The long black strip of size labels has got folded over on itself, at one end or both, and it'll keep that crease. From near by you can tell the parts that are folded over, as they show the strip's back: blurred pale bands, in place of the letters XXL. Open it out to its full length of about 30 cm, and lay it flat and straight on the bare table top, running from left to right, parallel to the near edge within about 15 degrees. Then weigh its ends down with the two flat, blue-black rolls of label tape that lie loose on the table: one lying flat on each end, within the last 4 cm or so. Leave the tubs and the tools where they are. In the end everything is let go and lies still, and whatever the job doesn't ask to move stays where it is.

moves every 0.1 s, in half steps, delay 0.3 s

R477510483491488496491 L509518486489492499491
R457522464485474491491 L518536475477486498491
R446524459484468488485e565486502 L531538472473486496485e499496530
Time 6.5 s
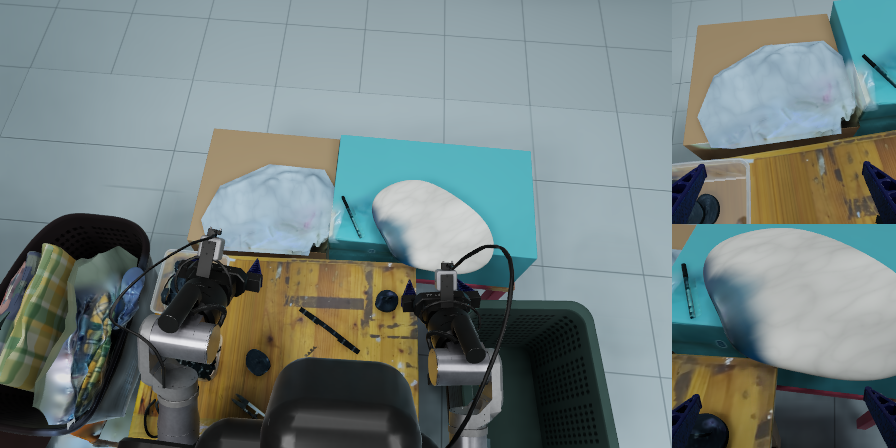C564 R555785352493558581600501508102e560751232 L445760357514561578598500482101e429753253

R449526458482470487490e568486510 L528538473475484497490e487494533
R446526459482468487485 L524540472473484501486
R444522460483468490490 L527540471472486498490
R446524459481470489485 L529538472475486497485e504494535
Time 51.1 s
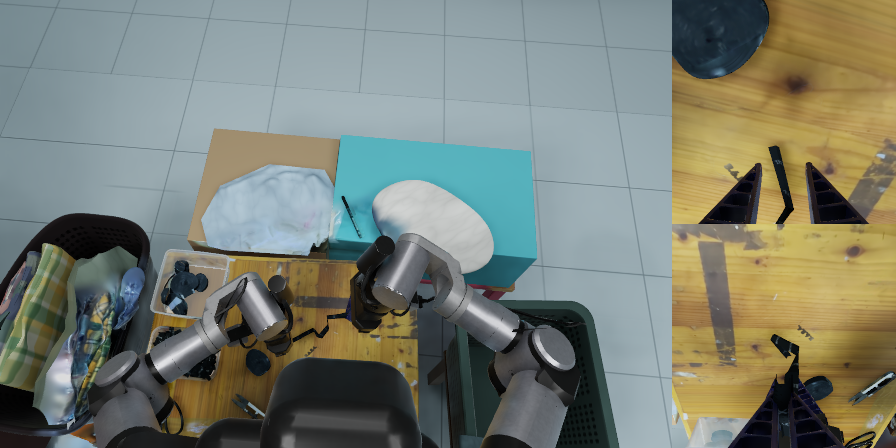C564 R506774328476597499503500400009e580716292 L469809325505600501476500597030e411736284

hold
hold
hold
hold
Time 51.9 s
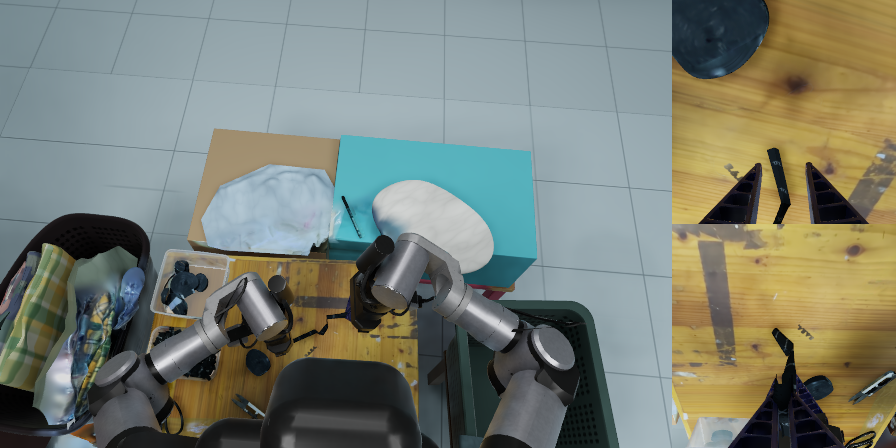C564 R506774328476597499503500400009e580716293 L469809325505600501476500597030e411736284

hold
hold
hold
hold
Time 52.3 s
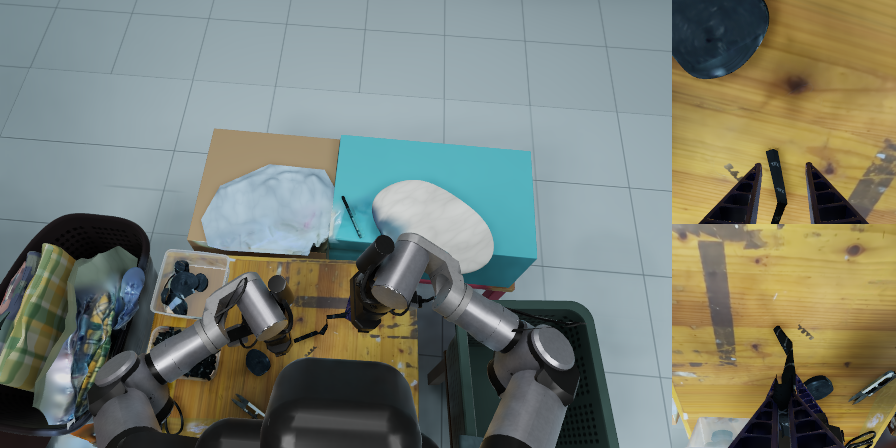C564 R506774328476597499503500400009e580716293 L469809325505600501476500597030e411736284

hold
hold
hold
hold
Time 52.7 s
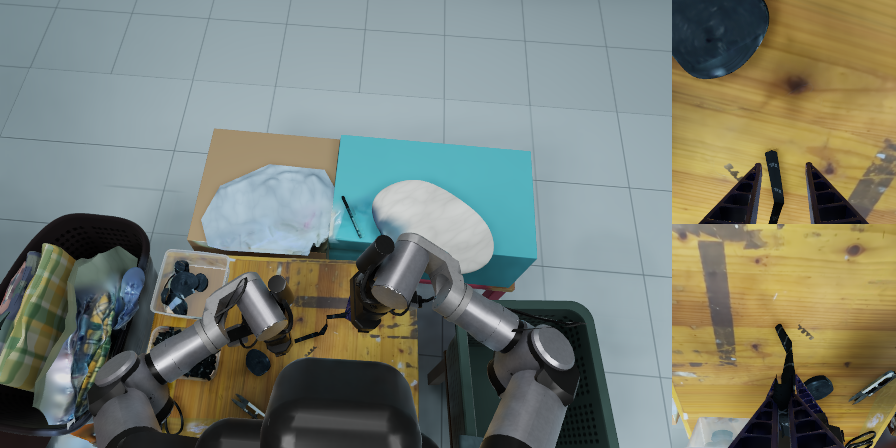C564 R506774328476597499503500400009e580716293 L469809325505600501476500597030e411736284

hold
hold
hold
hold
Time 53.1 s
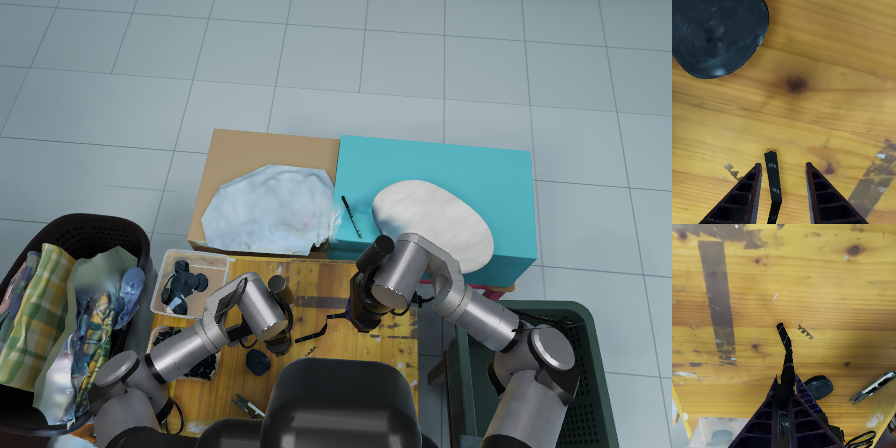C564 R506774328476597499503500400009e580716293 L469809325505600501476500597030e411736284

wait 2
L519510498501498498500
L535518496502494496500
L539520492501494494500
L530518492500496496500
L519514491
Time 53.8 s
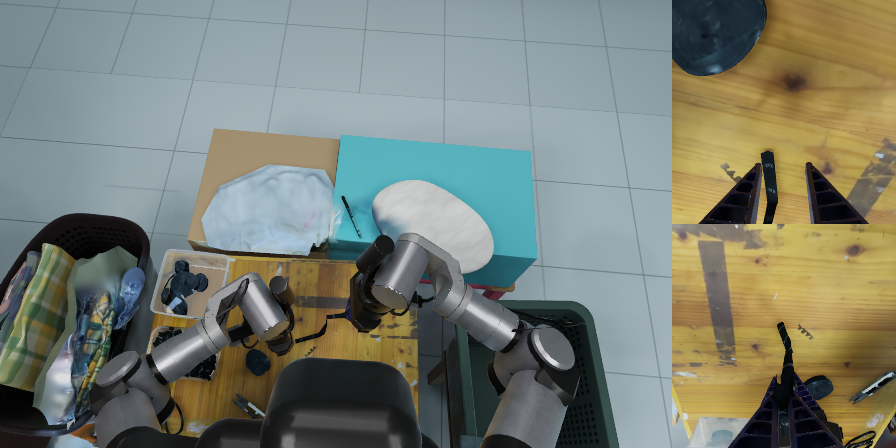C564 R506774328476597499503500400009e580716293 L473810325506600502474499597030e413737284

L514516493
L507518499
L506516496
L504514495
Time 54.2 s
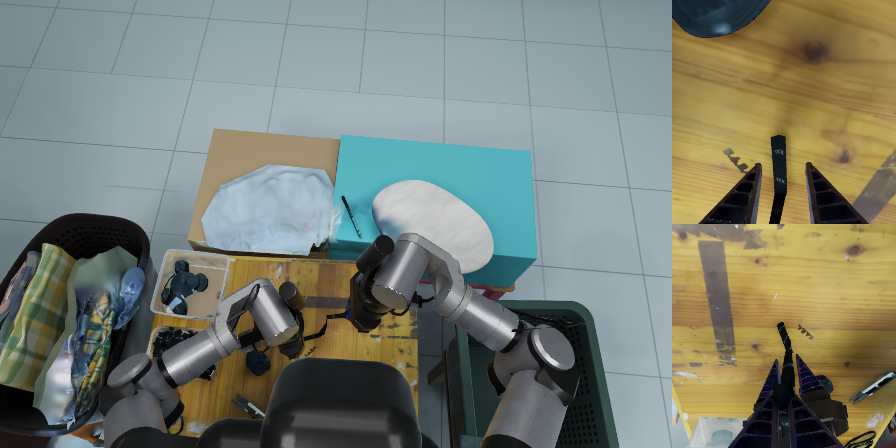C564 R506774328476597499503500400009e580716293 L477813325508600503472499596030e416738284

L504512495
L504514495
L506514496
L504510495
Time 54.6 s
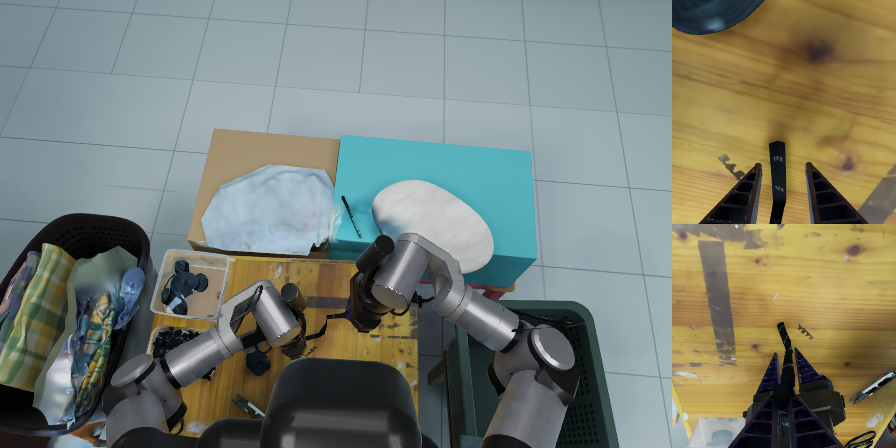C564 R506774328476597499503500400009e580716293 L477816325508600503472499596030e417739283

L503506495
L503502495
L503502495
L504502497
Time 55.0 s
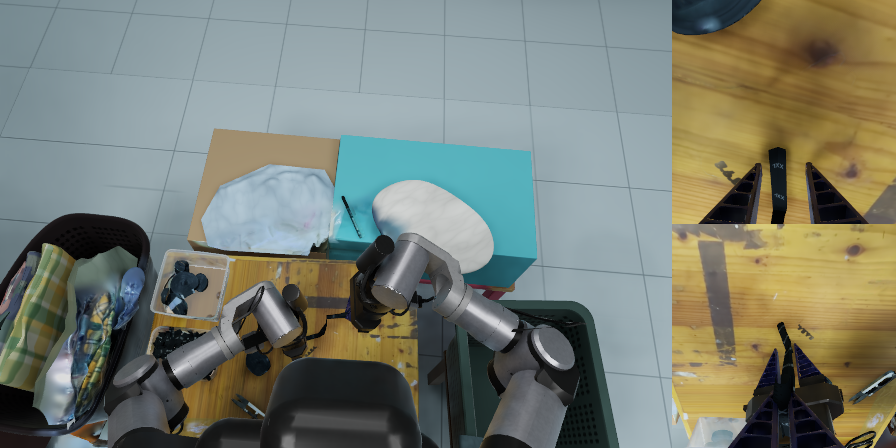C564 R506774328476597499503500400009e580716293 L477817325508600503472499596030e418739283

L504502497
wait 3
L501500498500498500469
L501500498500498500469
L500500500500500500482
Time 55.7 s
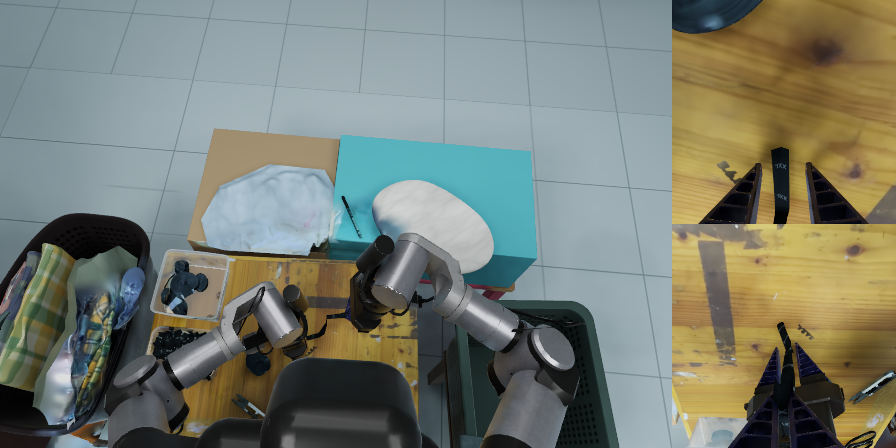C564 R506774328476597499503500400009e580716293 L478818324508600503472500596030e418740283

L500500500500500500491
L500500500500500500491
L500500500500500500491
hold
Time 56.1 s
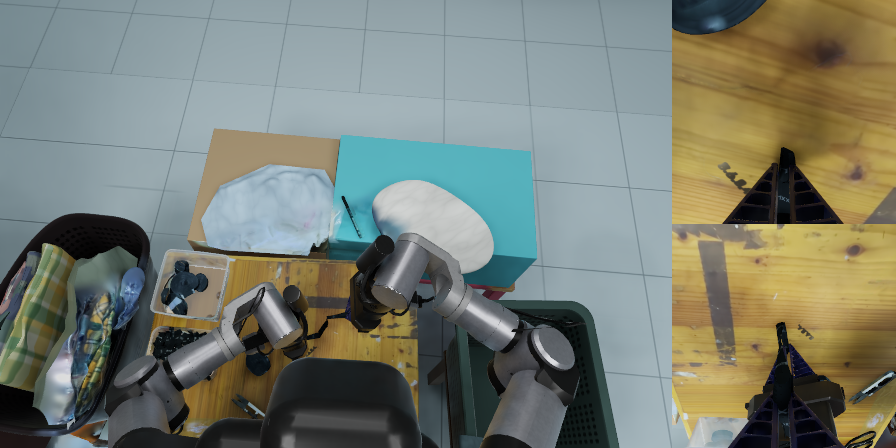C564 R506774328476597499503500400009e580716293 L478818324508600503472500596009e418740283

hold
hold
hold
hold
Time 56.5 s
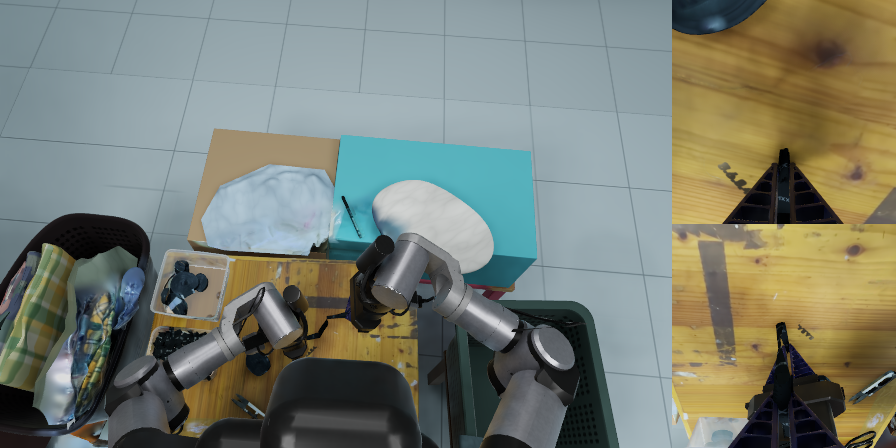C564 R506774328476597499503500400009e581716292 L478818324508600502472500596009e417739283

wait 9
R516502499 L496496503500502500491
R530504497501502498492 L494494504500506500491
R548510496500502496492 L488490507500510500491
R555514495500502496492 L484486510502510501491
R562522494500502496492 L481484513502512501491
R561528493501502494492 L481484511500514500491
R558540494499504493492 L481486513502512501491
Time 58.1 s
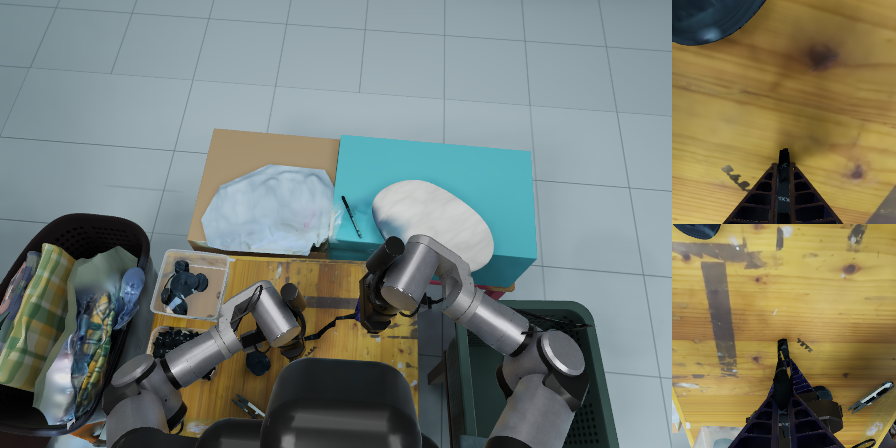C564 R514775327479598500502500400009e585716289 L476817325508600502478500598009e416738284

R555548495499504493492 L481490513502512501491
R536532495 L488494507500508500491
R529538494 L487494509500508500491
R535552496500500496492 L484494510500512500491
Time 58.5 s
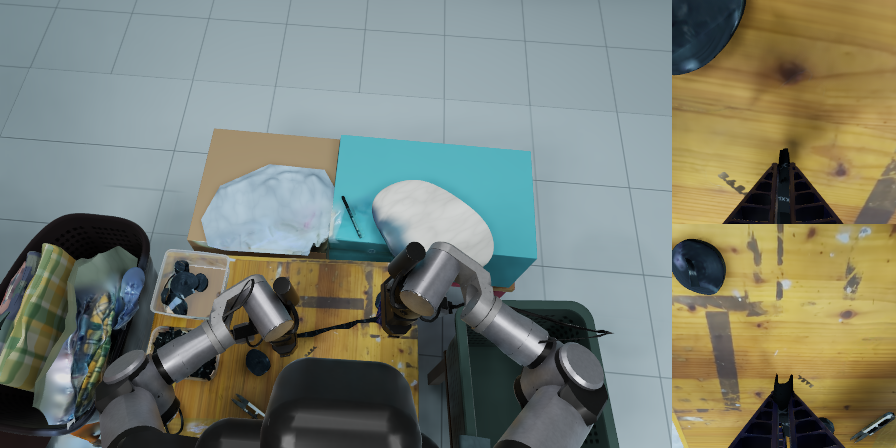C564 R526782327483599500500500400009e590716284 L473814326508600501488500599009e414736285

R542570491499504493492 L480494515502512501491
R529570494501504494492 L482496514502510501491
R519544493 L489498508
R510544493497500496492 L489500508500506500491
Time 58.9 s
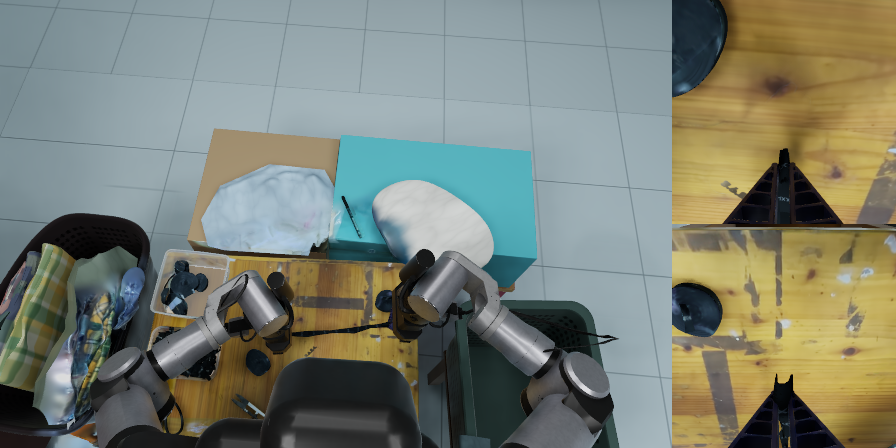C564 R532792326486599501498501400009e592718281 L470813327508600500496500600009e412735286

R508556497 L488502507500510500491
R506544492 L488502507
R505538494499502497492 L490504507501504503491
R503542499 L490506507501504503491
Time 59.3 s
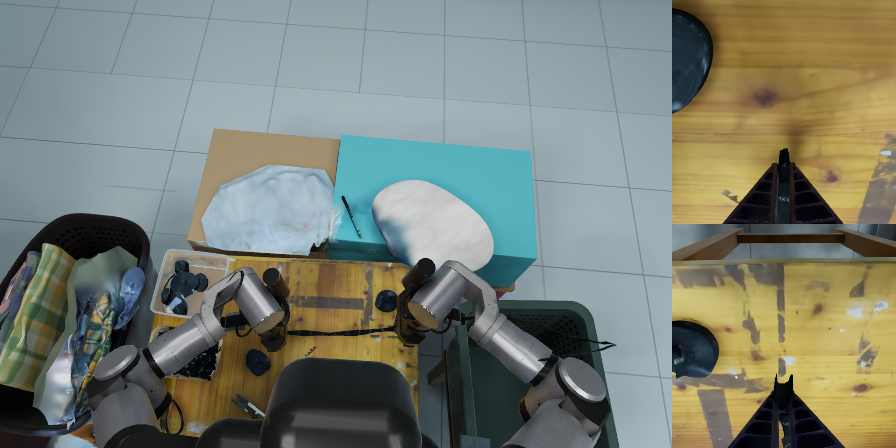C564 R535802326488599501498500400009e591721279 L468814328508600500502500600009e411734287

R503542493499502497492 L493504506500504500491
R504532495 L494506504
R502526496 L491508505500502500491
R502524496 L492506503
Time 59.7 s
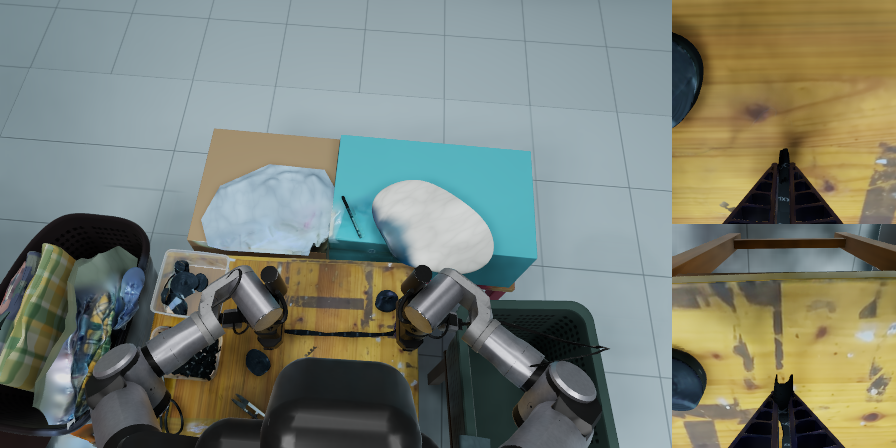C564 R536810326490600501496501400009e589724278 L467815329507600500505500600009e411733287

R502520496 L493506501
R504516497 L495504502501502503491
R504514497e491512496 L495506502
R504514497e491512496 L495508502
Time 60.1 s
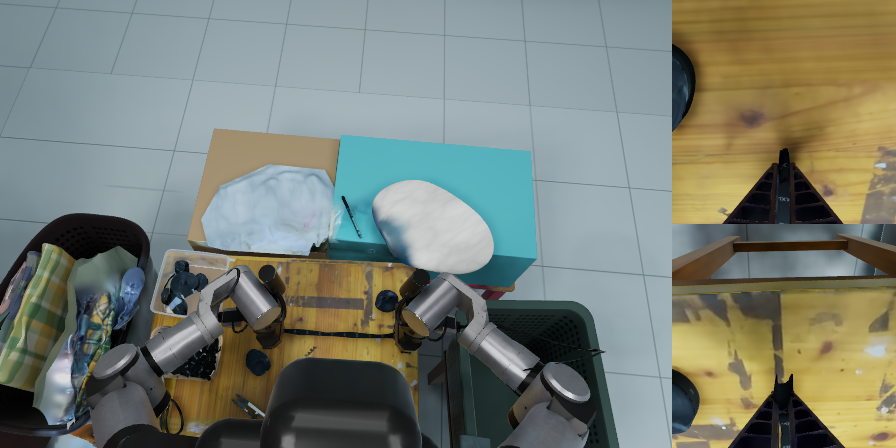C564 R536814326490600501496500400009e588726277 L466816330508600500506500600009e411733287

R504514495 L496508503
R505514498499500497492 L497508501
R504512497 L496506500
R504506497 L496502500
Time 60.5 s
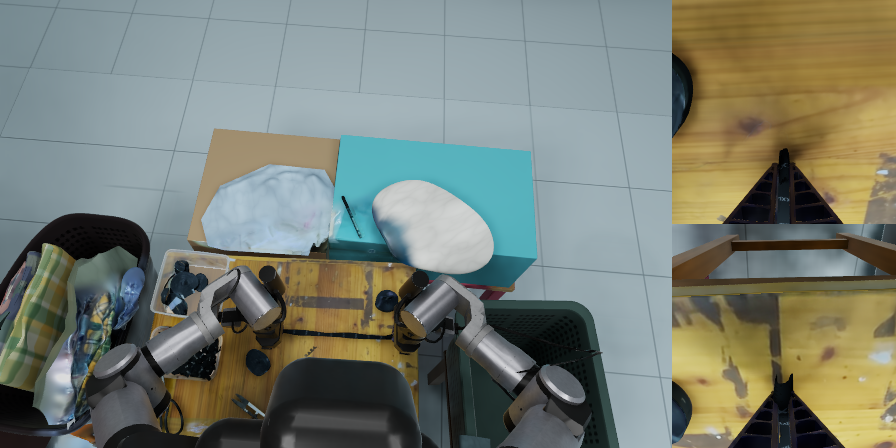C564 R535816326490599501496500400009e587728277 L466817330507600500507500600009e411733287

R504504497 L496502500
R504504497
R504504497
R505502498
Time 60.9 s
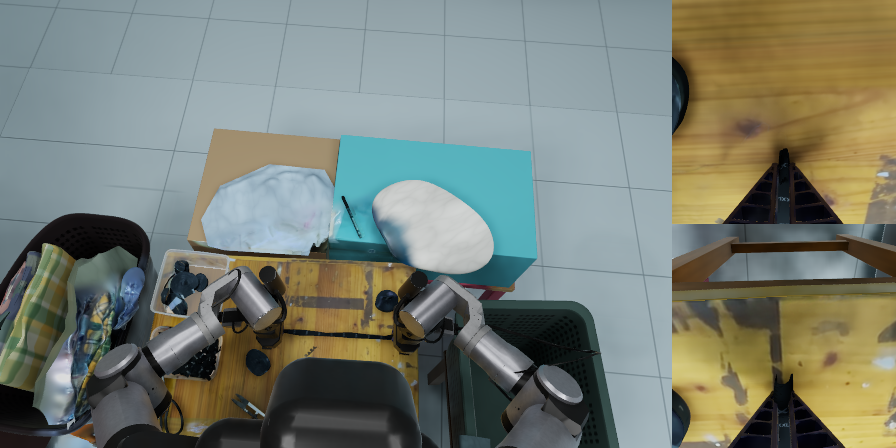C564 R535817326491600501496500400009e586728277 L466817330507600500507500600009e411734287

R505502498
hold
hold
hold
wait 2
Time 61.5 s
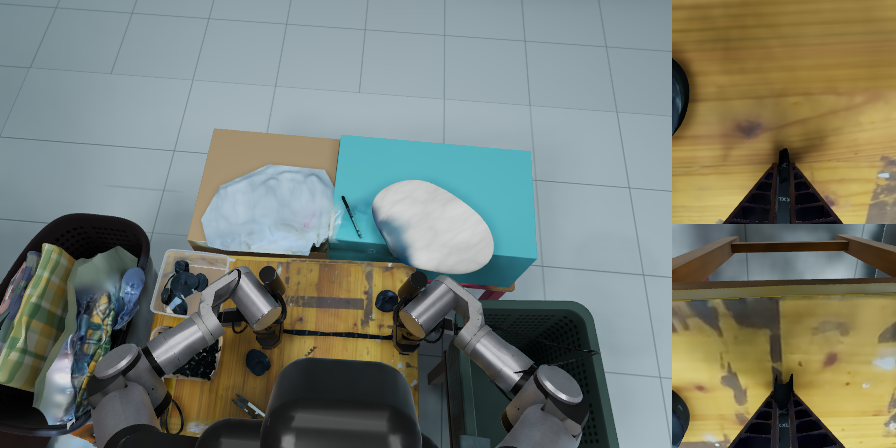C564 R535817325491600501496500400009e586728277 L466817330507600500507500600009e411734287

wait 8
R503504499 L497502501
R504506500 L497504501
R504506500 L497504501
R504504500
R504504500
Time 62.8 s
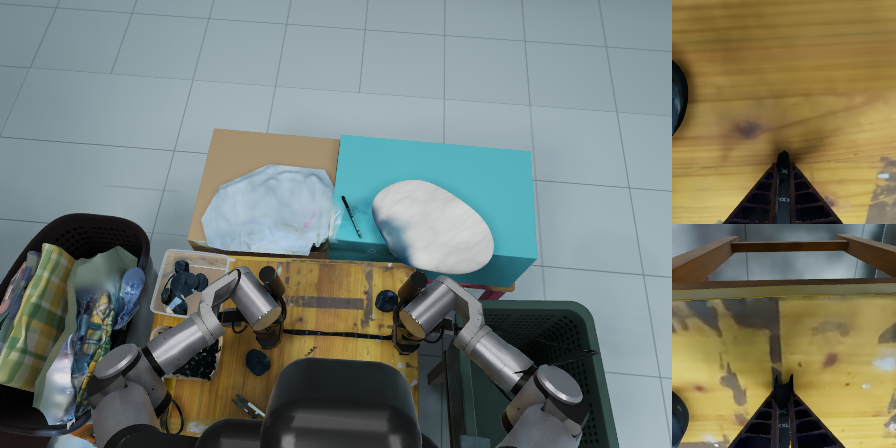C564 R535818325490600501496500400009e586728277 L466818330507600500507500600009e411734287

R504504500
R504504500
R504504500
R504504500
R504504500
R504504500
R504504500
R504504500
R504504500
R504502500
R504502500
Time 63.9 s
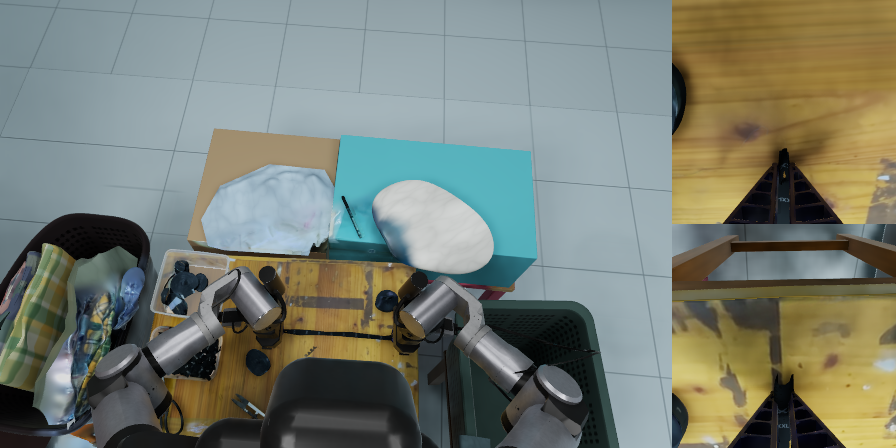C564 R535818325490600501496500400009e586728277 L466818330507600500507500600009e411734287

R504502500
R504502500
R504502500
R504502500
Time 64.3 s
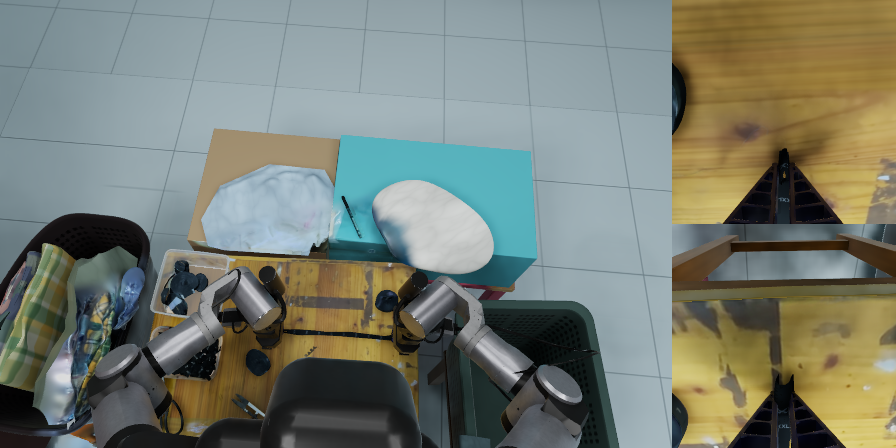C564 R535818325490600501496500400009e586728277 L466818330507600500507500600009e411734287

R504502500
R504502500501500498522 L496500498500500500521
R504502500501500498522 L496500498500500500521
R500500500500502500516 L498500499500500500516
R492500498 L506500496
R495500497 L506500496
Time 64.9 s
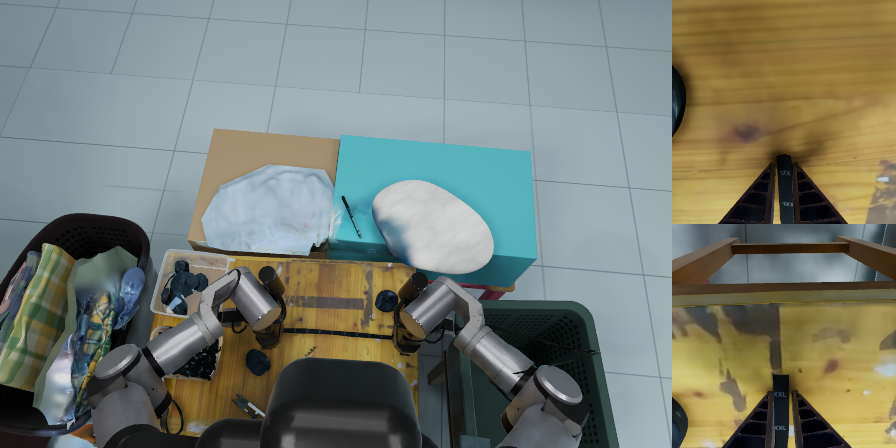C564 R537818326492600501496501400028e586728277 L464818330506600500507499600026e411734287

R495500497 L506500496
R494500499 L506500496
R493464506501486494517 L504468495499508502514
R495426511504472486517 L502436492500514504514
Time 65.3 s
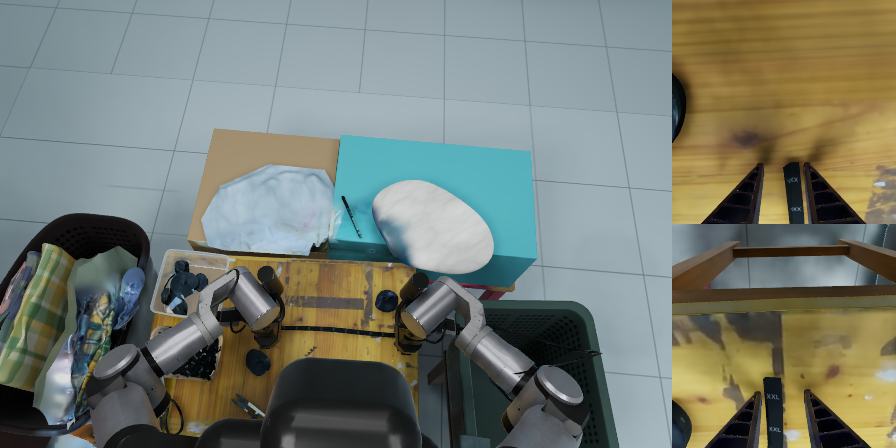C564 R537818326492600501496501400029e586728277 L464818330506600500507499600028e410733287

R485434537509466485518 L502440492506520505517
R485468542510466483510 L494462484506524507511
R484488543508468484513 L488482470505524509515
R486490549508468484509 L484490468505524509510
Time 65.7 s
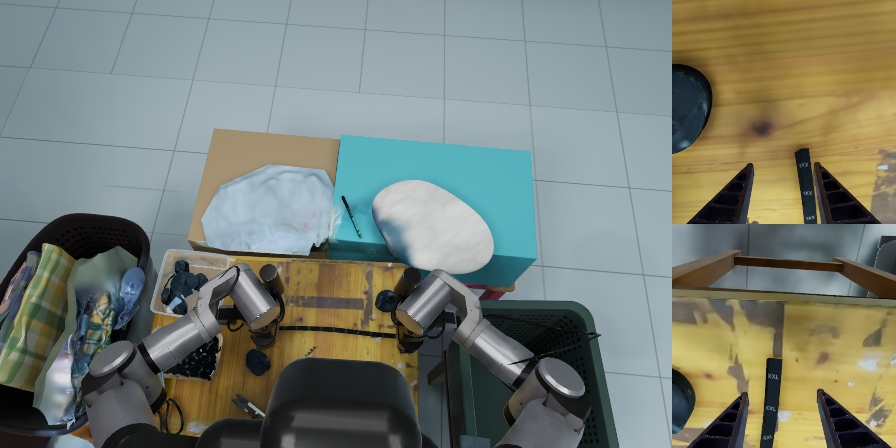C564 R537809328502600502514502401052e584725282 L462810328501600500517499598048e408731288

R485492550508468484513 L483494461503526508514
R484492548508468484509 L482496463503526508510
R486492544508470484514 L485496466503522508514
R487492538506474487510 L488496470504518506510
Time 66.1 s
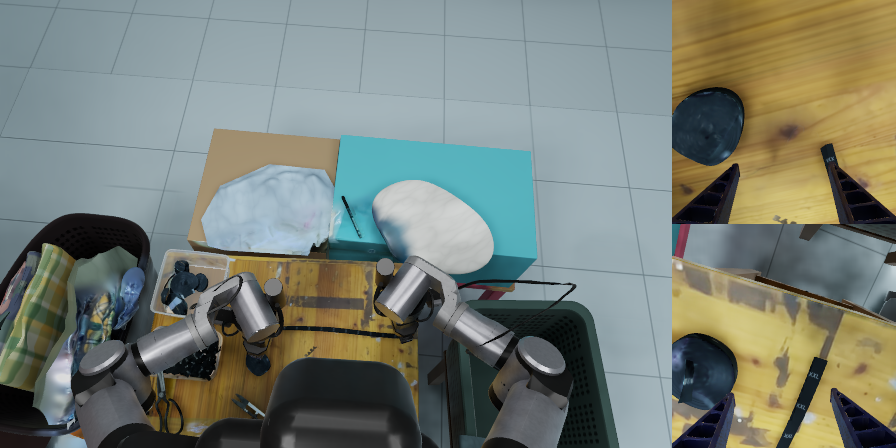C564 R536809335513599507534502406066e577722289 L458808322494600503532499595064e405729287

R487494532506480492505e473502511 L492496474503516504506
R490494522504490495500e483504503 L499496484501510503500
R486496516504492497509 L501496489502508501509
R489496519504488497509 L501496489502508501509e491484509
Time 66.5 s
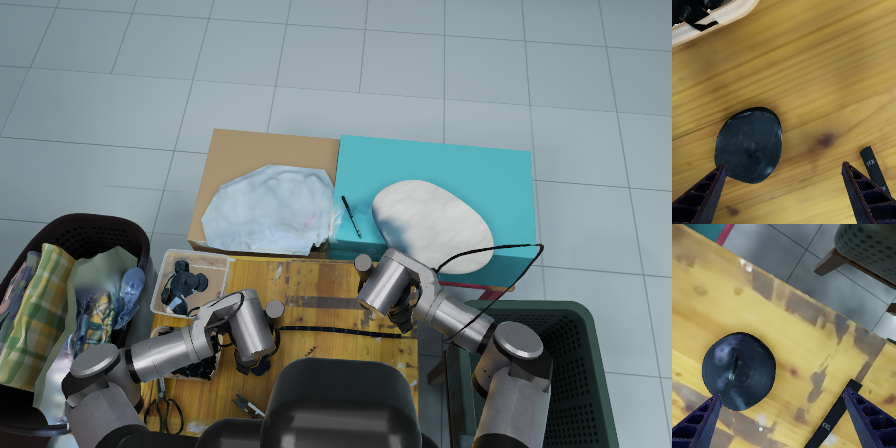C564 R536808343522597514551501414079e571721294 L454808316489599507545499590078e402728286

R486494520504488497505 L500498487500508500505e490482511
R487494518504490497500 L502496492502508501500
R485494517504490497500 L501496489502508501500
R487494518504490497500 L501496489502508501500
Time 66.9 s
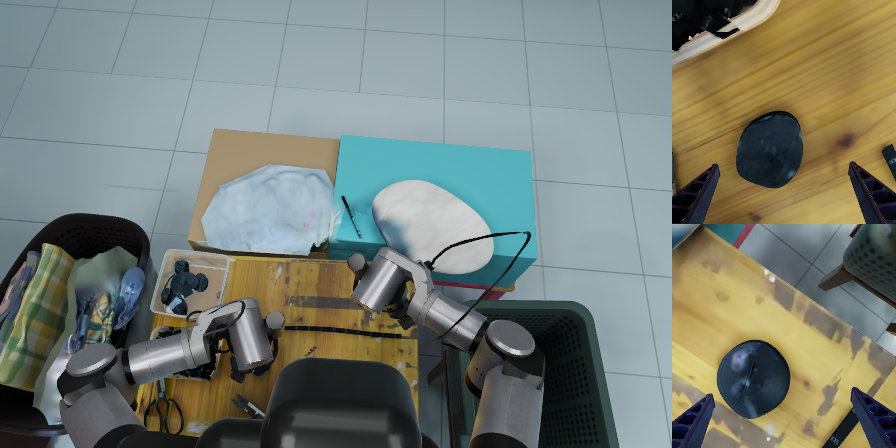C564 R536808345524596516556500417088e568721295 L452808314486599508549500587086e400727286

R487494518504490497500 L500496491500506500500
R488494512503494499500 L503496493
R488494507 L506498496e498492508
R489494506 L508498497e501492507
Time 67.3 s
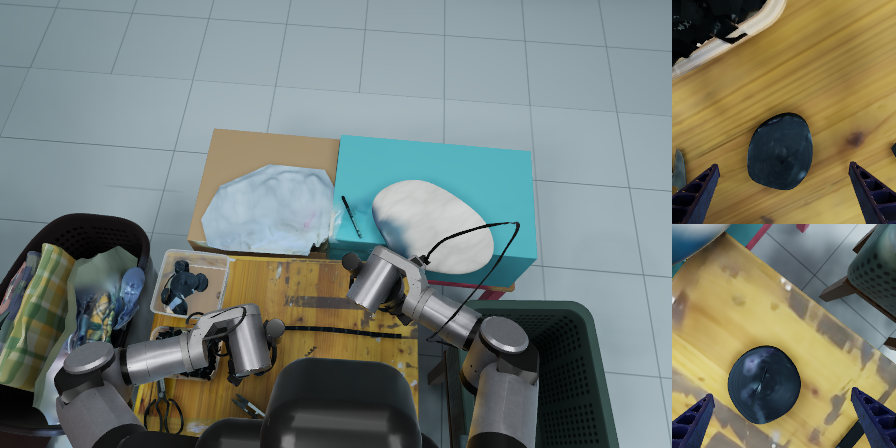C564 R535808347527595519561498421088e566721296 L451808312485598509553500585086e399726286

R489496506 L506496501
R489496506 L506496501
R489496504 L504498500
R494496504
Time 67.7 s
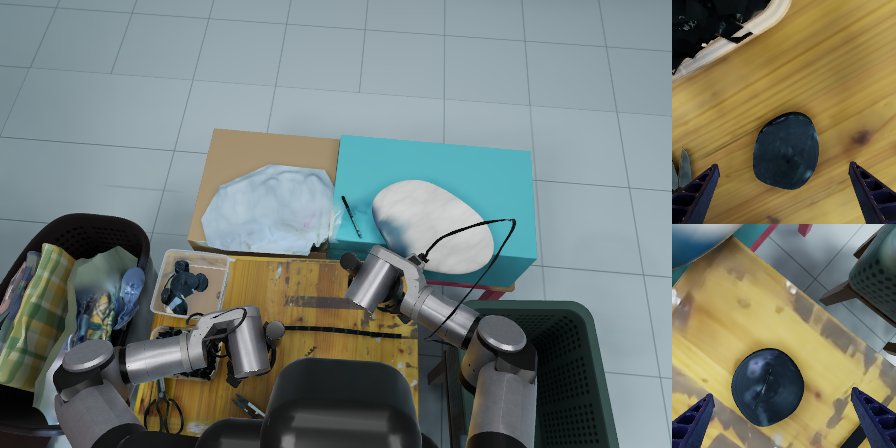C564 R535808348527594519562498422088e565720296 L451808312485598509553500585086e399725287

R495498502
hold
hold
hold
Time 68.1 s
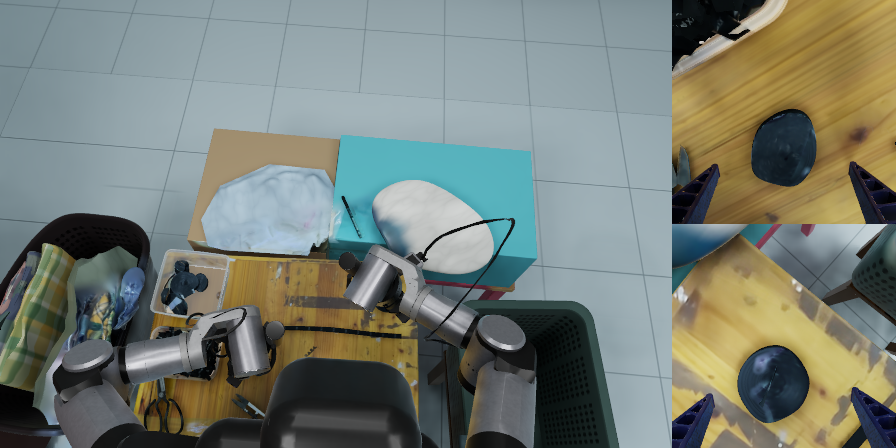C564 R534808348526594520562499422088e565720296 L451808312486599509553500585086e399725287

hold
R497516501 L503516499
R496530503 L503530499
R500534500 L504532495
R504522497 L503520495
R504518497 L503516495
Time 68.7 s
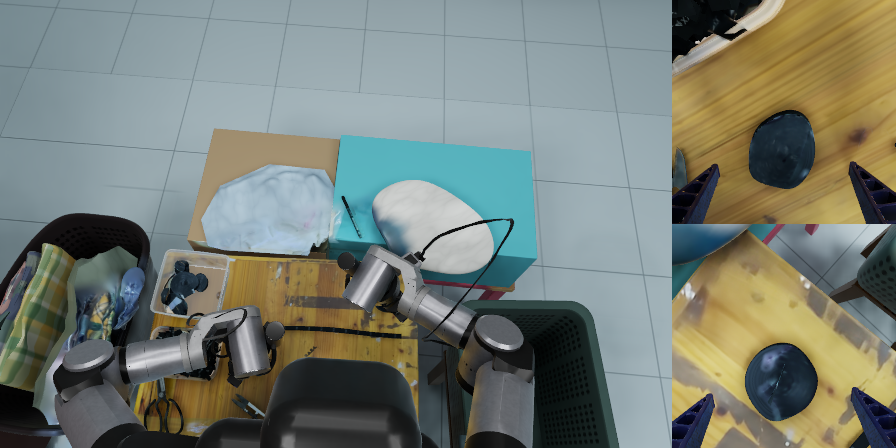C564 R532811349525595521563500422088e563721296 L452811312486599510553499585086e399726286

R503520499 L502518496
R502520496 L503518495
R504516497 L502516496
R504516497 L504514497
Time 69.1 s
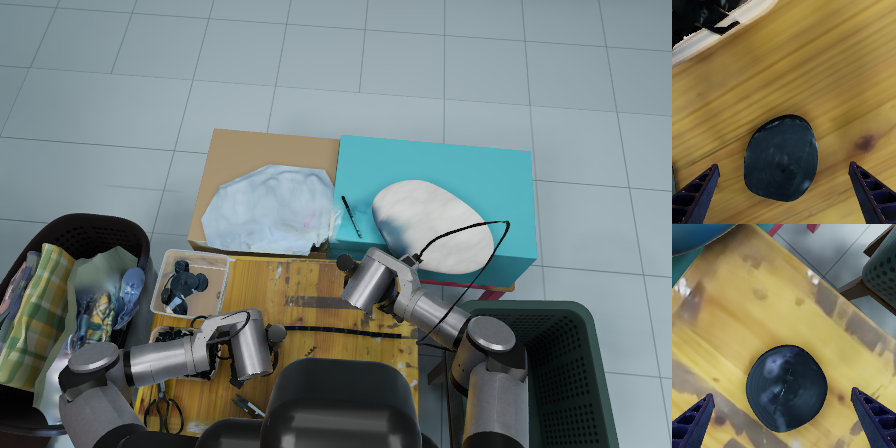C564 R532814350525595521563500422088e561722296 L452814312486599510553499585086e400727286

R504516497 L502514496
R502516496 L502514496
R504514497 L502512496
R504508497 L504508497
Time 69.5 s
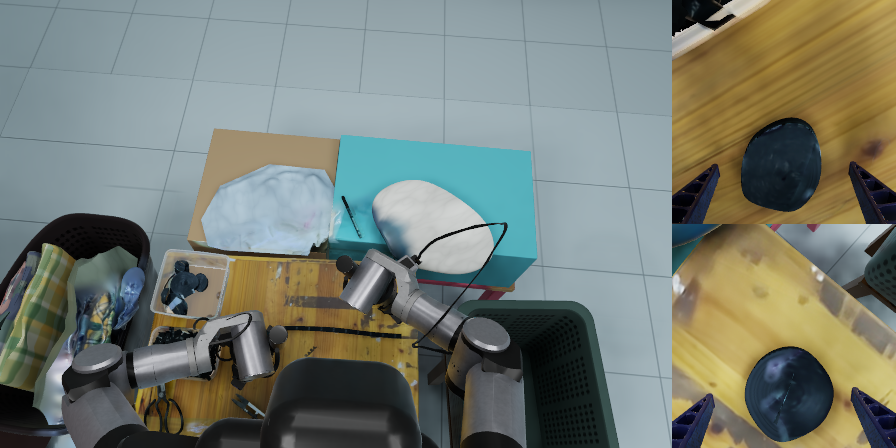C564 R532816350525595521563500422088e560723296 L452816312486599510553499585086e401728285

R504504497 L502504496
R504504497 L502502496
R504504497 L502502496
R504502497
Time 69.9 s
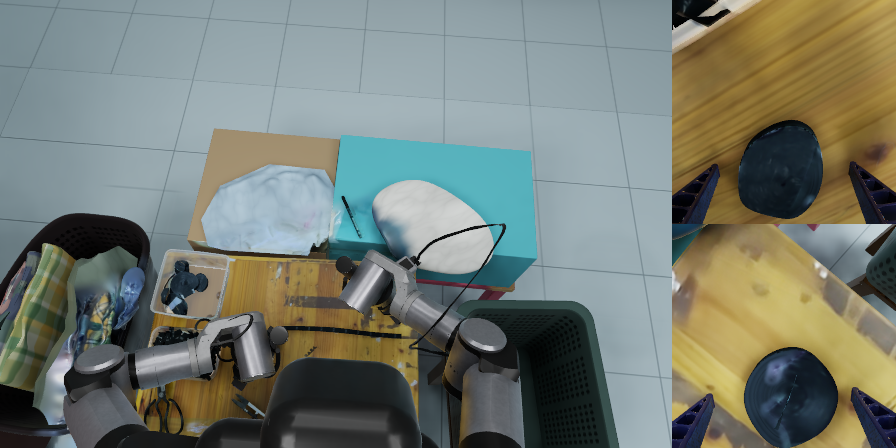C564 R532818350525595520562500422088e559724295 L452818311486599509553500585086e401729285

R502502496
hold
hold
hold
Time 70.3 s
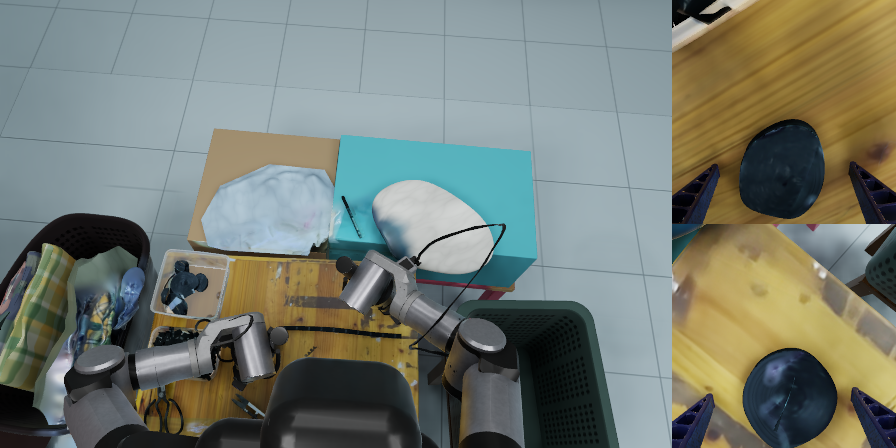C564 R532818350526595520562500422088e558724295 L452818311486599509553500585086e401729285

hold
R500500500500500500460 L500500500500500500460
R500500500500500500460 L500500500500500500460
R500500500500500500466 L500500500500500500467
R500500500500500500485 L500500500500500500486
